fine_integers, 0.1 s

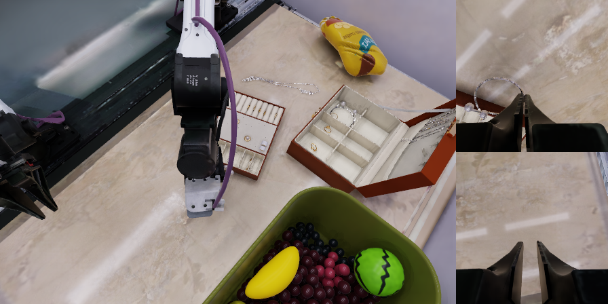R 224 -340 167, 81 -13 -57, -17 -99 -1, 16. L 348 -96 50, 24 -25 -94, -68 -73 2, 3. Camera 529 -248 645, -28 35 -89, 76 65 2
22382,-33980,16727,27126,-2451,14267,1631,34822,-9650,5003,27554,-10701,4734,271

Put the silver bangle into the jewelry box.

22382,-33972,16721,27131,-2476,14273,1646,39951,-2995,13397,28011,-4984,6415,0
